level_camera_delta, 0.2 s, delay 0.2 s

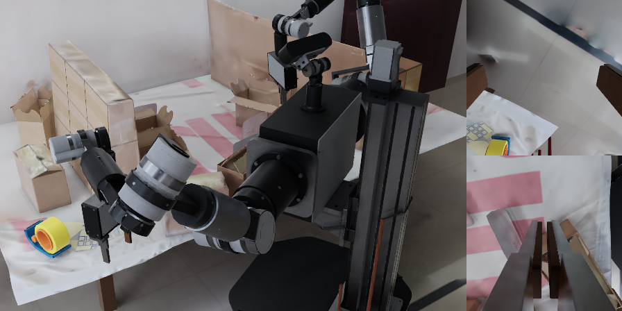R 177 890 1894, 9 99 7, 36 4 -93, 3. L -274 897 1096, 1 100 0, -48 0 -88, 74. Base. Head -22 47. Camera 1191, 0 51 86, 100 0 0

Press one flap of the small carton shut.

R458550470504447491499 B500500500 E501500
